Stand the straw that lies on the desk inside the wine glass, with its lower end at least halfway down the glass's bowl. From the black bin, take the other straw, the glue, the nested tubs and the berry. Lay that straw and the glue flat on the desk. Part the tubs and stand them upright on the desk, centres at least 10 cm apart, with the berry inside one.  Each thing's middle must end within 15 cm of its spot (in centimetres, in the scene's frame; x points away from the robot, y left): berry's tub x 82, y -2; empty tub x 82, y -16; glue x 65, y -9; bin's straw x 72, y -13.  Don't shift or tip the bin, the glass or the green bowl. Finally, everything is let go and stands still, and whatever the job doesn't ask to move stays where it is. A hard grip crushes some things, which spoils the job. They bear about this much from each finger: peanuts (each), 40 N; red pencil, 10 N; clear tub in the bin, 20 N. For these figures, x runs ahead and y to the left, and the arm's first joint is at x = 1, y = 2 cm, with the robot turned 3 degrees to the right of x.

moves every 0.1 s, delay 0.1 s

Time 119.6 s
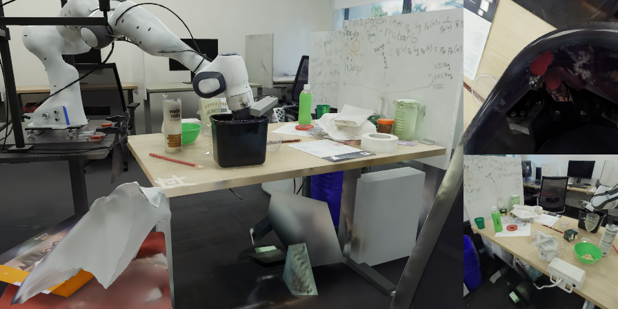C515 R517590557524597506449517416042e395479575

R498501506
R499500504
R499500502
hold
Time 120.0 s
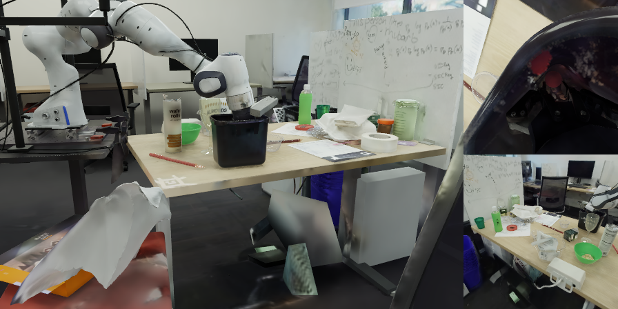C515 R516590559522597506449517416042e395479575

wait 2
R501501499498500500500
R501501498496500500500
R501501497497500499500
R501501497e500501499
R501501496
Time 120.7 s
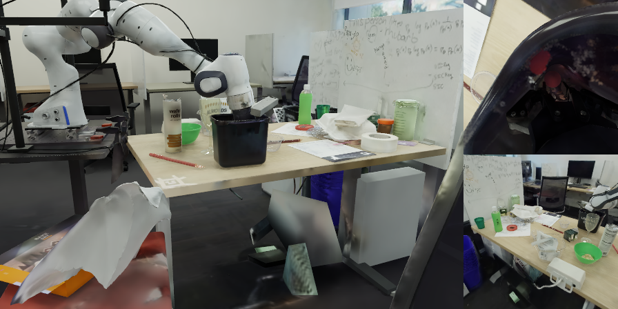C515 R516590559522597505449515415042e395479576

R501501497
R501500498
hold
hold
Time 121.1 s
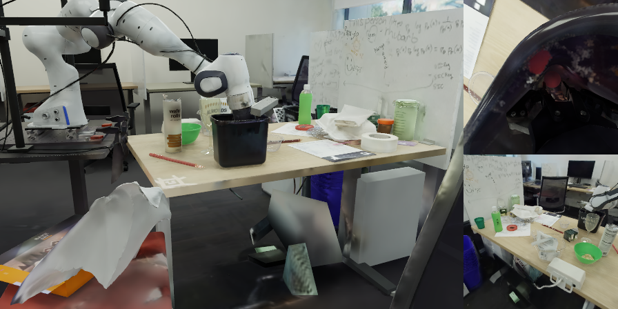C515 R516590559522597503449515415042e395479576

hold
hold
hold
hold
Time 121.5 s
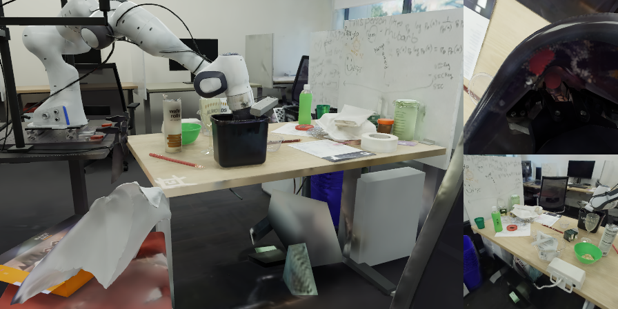C515 R517590558523597503449515415042e395479575

R499500502
R499500502
hold
hold
hold
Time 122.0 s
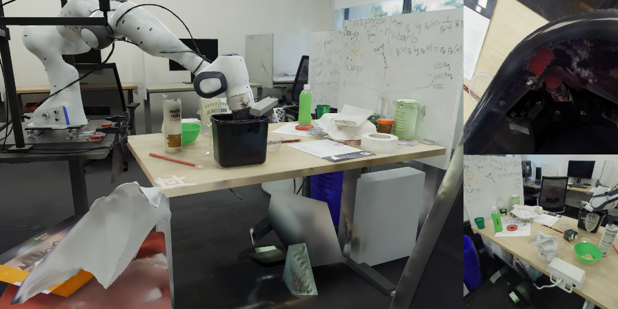C515 R517591558523597504449516415042e395480575

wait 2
R500499500
R501499499
R502499498
R502499498500499499500
R502499498e496506493
R502499498e496506493
hold
R499502499
R499502500
